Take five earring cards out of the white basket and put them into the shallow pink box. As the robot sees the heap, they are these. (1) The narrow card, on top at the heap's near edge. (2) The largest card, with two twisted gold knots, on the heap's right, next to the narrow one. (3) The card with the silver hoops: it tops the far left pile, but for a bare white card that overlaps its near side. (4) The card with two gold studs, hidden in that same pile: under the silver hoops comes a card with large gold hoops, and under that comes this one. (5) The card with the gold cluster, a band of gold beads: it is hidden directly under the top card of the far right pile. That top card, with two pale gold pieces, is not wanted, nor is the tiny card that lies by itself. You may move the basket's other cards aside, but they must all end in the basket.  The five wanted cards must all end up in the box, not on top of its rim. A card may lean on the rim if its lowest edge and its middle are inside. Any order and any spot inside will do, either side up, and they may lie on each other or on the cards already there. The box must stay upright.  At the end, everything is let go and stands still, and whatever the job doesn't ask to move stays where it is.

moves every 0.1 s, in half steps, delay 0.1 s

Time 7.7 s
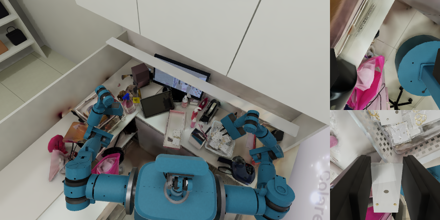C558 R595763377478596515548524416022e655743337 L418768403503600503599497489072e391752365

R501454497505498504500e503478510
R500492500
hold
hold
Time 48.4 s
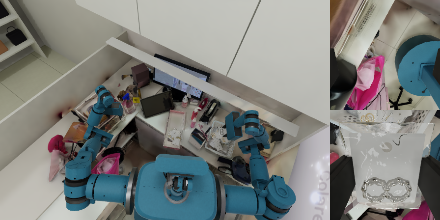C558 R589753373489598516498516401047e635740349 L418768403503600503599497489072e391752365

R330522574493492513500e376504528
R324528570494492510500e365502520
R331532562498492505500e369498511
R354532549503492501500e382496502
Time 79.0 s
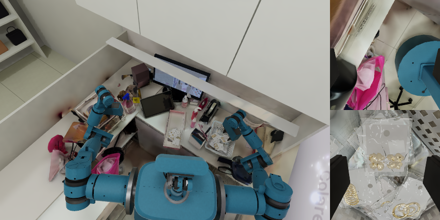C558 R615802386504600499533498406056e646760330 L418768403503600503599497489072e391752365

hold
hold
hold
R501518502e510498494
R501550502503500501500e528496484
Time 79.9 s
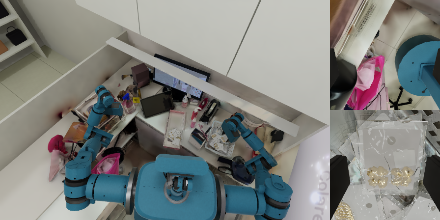C558 R614810387503600501533500406056e650759328 L418768403503600503599497489072e391752365

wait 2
R499504498
R499504498
R501504497
R502504499
R502506499
R499506498
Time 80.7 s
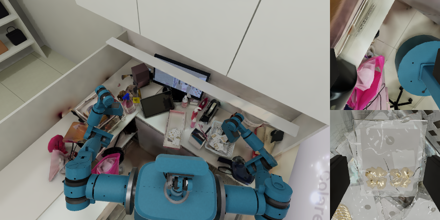C558 R614811386503600501533500406056e650759327 L418768403503600503599497489072e391752365

R501504497
R502504499
R500504500
R499504498
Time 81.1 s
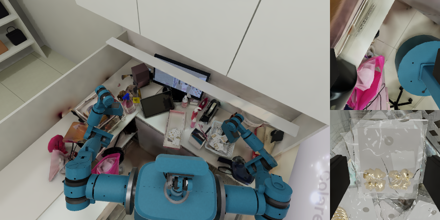C558 R614812386503600501533500406056e651759327 L418768403503600503599497489072e391752365

R501506497500502500500
R502504499
hold
hold
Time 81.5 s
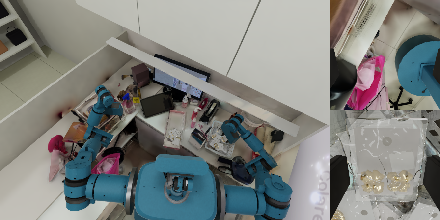C558 R614813386503600501533500406056e650760326 L418768403503600503599497489072e391752365

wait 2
R500504500
R501506502499500498500
R500508500
R500508500
R502504499
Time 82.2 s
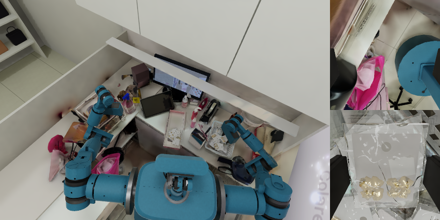C558 R615814386504600500532499405056e650760326 L418768403503600503599497489072e391752365

hold
R500500500500500500495
R500500500500500500495
R500500500500500500493
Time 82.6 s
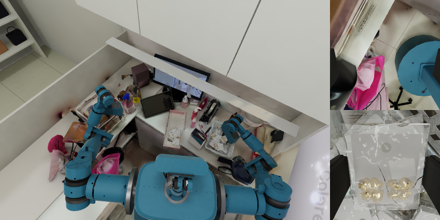C558 R615814386504600500532499405054e650760326 L418768403503600503599497489072e391752365

R498500501500500500493
R500500500500500500493
R500500500500500500493
R500500500500500500493
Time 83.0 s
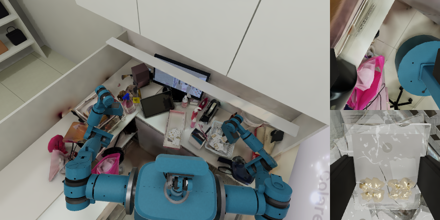C558 R615814386504600500532499405046e650760326 L418768403503600503599497489072e391752365

R500500500500500500494
R500500500500500500495
R500500500500500500495
R500496500500500500507
R500490500
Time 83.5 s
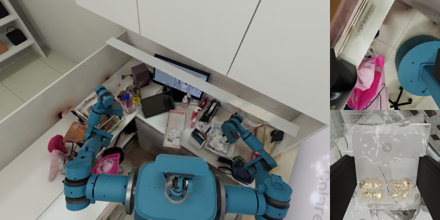C558 R615814386504600500532499405045e650760326 L418768403503600503599497489072e391752365

R500482500
R500474500
R499476503
R499490503
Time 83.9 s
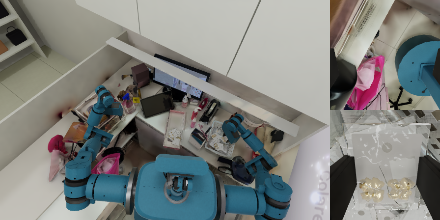C558 R615811385504600499532498405045e650759327 L418768403503600503599497489072e391752365

hold
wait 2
R463502495499492503500e488504507
R396508487500476509500e460510518
R383508483500474509500e453512519
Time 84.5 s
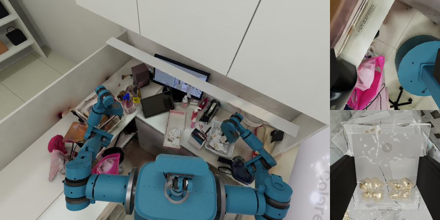C558 R606810385501600500539500408045e648759328 L418768403503600503599497489072e391752365

R440504490500488504500e475504512
R487500498
hold
hold
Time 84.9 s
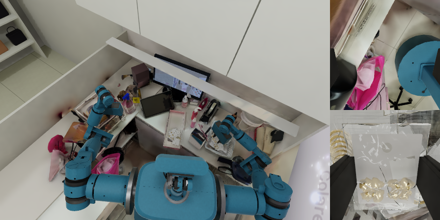C558 R597811383499600500545501411045e644760330 L418768403503600503599497489072e391752365

hold
R500500500500500500514
R500500500500500500512
hold
hold
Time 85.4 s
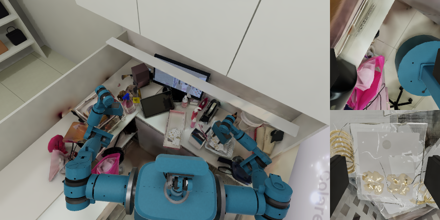C558 R597811383499600500545501411058e644760330 L418768403503600503599497489072e391752365

hold
hold
R500488500
R500476500
R501480502
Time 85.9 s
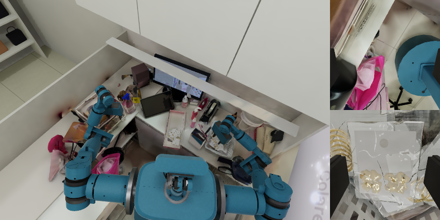C558 R598809383499600500545500411058e644760331 L418768403503600503599497489072e391752365

R499492503
hold
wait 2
R523500503499494498500e508498498
R570502514500484496500e525496488
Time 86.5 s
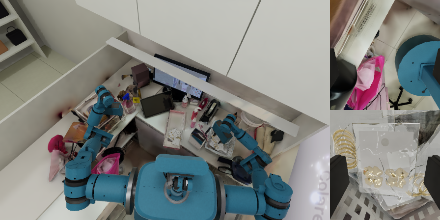C558 R598808383499600500546500411058e645759331 L418768403503600503599497489072e391752365

R604502518499480494500e539494480
R589500512497484495500e532492484
R540500505498494497500e515496494
R507500501
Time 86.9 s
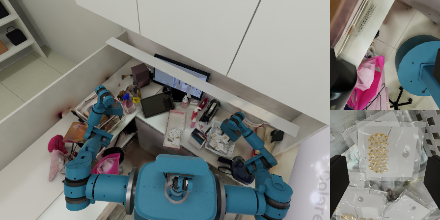C558 R615808386503600499556498418058e650758328 L418768403503600503599497489072e391752365

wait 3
R500504500
R499508498
R499508498
R499508498503500501500
